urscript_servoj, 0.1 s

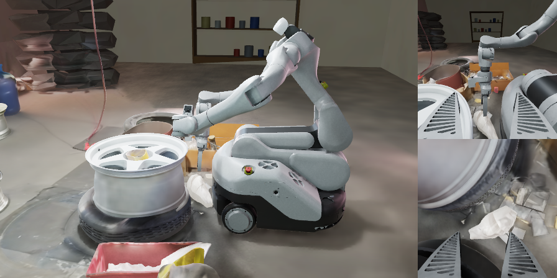R joints -26 -22 -27 -74 77 -79 -34, 443 -112 200, 3 25 -97, 19 -95 -24, 99. L joints -2 77 84 -91 -59 -23 -64, 421 116 513, 0 -94 -34, -100 0 0, 118. Camera 109 1775 1073, 14 -93 -34, -99 -15 0
servoj([-0.4605, -0.3871, -0.4782, -1.2940, 1.3455, -1.3851, -0.5917]) # right
rq_move(44) # right
servoj([-0.0396, 1.3403, 1.4698, -1.5937, -1.0261, -0.4069, -1.1091]) # left
rq_move(4) # left

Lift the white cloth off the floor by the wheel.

servoj([-0.5101, -0.3200, -0.4015, -1.2427, 1.5334, -1.3184, -0.8488]) # right
rq_move(41) # right
rq_move(1) # left
